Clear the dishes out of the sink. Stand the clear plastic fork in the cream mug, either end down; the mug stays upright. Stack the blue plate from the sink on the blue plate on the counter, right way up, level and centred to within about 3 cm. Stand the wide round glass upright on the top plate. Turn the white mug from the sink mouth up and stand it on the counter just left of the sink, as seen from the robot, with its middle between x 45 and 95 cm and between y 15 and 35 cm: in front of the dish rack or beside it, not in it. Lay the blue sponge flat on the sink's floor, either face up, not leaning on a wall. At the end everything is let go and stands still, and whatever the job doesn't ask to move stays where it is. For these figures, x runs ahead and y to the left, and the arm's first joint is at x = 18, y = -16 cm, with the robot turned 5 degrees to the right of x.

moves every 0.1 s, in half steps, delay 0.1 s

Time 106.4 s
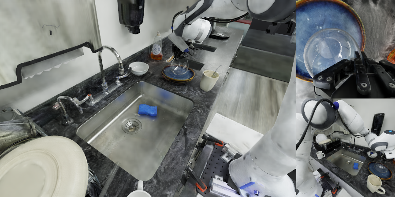C540 R547610483479594527442466574007e583504358

R501500492
R501500492
R503498492
R503500492
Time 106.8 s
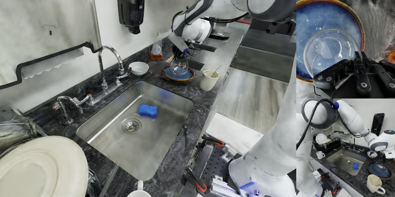C540 R546610482479594527443466575007e583504358

R502498494
R504498496
hold
hold
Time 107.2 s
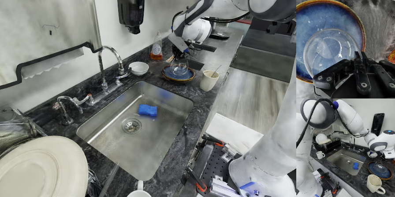C540 R547611481479594527443466575007e583504358

hold
hold
hold
R502498502500500500528
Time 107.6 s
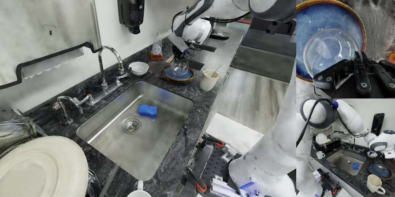C540 R547611481479594527443466575007e583504358

R500498502500500500528
R504484498500500500527
R506472494500500500518
R511450485500500500510
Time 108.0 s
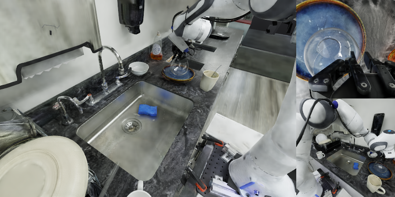C540 R547609482480594528443466574033e583503356

R514436475
R515422457
R516414445
R512416437
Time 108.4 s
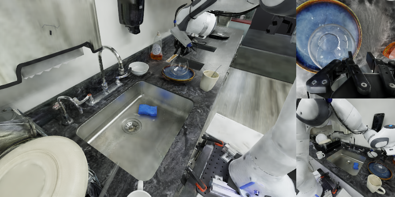C540 R550598480480594529443465574035e587499351

R510422433
R508450446
R503478462
R499498478
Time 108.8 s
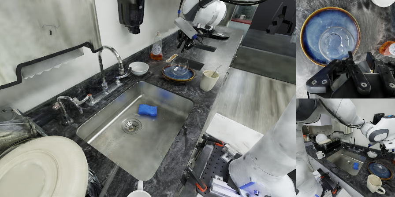C540 R551587473479593529443464574035e591494344

R499510488
R497510492
R496508496
R496504498
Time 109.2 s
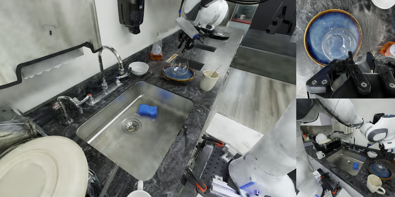C540 R551588471479594528443465574035e592494342

hold
hold
hold
R500500504
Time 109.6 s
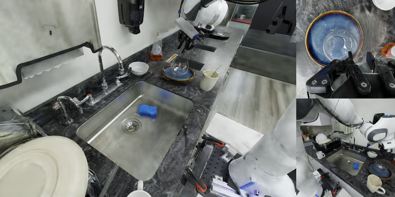C540 R551588471479594527443466574035e592494342

R500500504
R498500504
R498500504
R498500504
R498500504
R500500504
R500500504
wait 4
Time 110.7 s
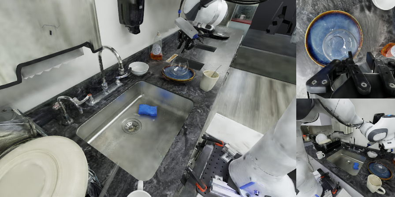C540 R551588471480594527443466574035e591494343

hold
hold
hold
hold
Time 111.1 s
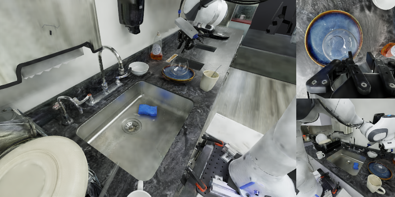C540 R551588471480594527443466574035e591494343

hold
hold
hold
hold
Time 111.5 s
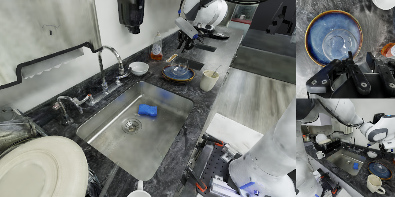C540 R551588471480594527443466574035e591494343

hold
hold
hold
hold
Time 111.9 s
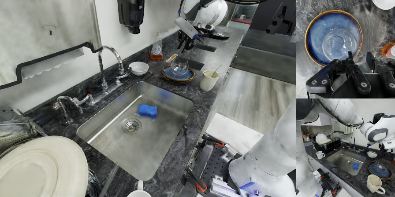C540 R551588471480594527443466574035e591494343

done
